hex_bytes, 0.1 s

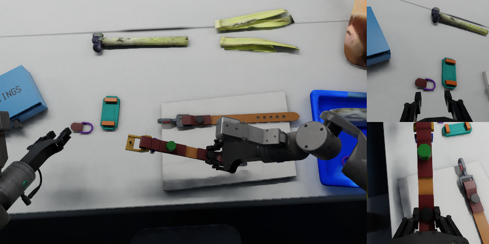R 66 740 134, -73 68 3, 12 8 99, 26. L -307 742 187, 20 65 73, 92 -38 8, 41. Camera 850, 0 96 28, 100 0 0

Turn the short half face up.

8337F57C98128AF84FCEE7FF8B47EF74F82382769E
